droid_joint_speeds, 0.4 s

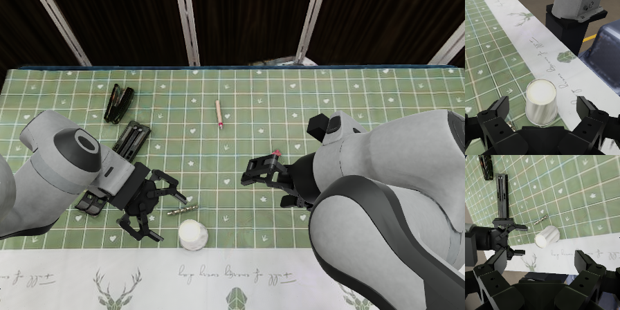R joints 40 -42 -29 -163 18 136 -26, 336 -82 286, 6 55 -83, -25 -80 -55, 85. L joints -24 4 24 -151 -49 115 111, 310 110 121, -35 -67 -65, -89 46 1, 85. Camera 163 -37 871, 38 3 -93, 5 -100 -1

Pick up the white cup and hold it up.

[0.19, 0.10, -0.13, 0.06, 0.16, 0.02, -0.42, 0.00, -0.01, 0.01, 0.01, 0.00, 0.00, 0.00, 0.00, 0.00]
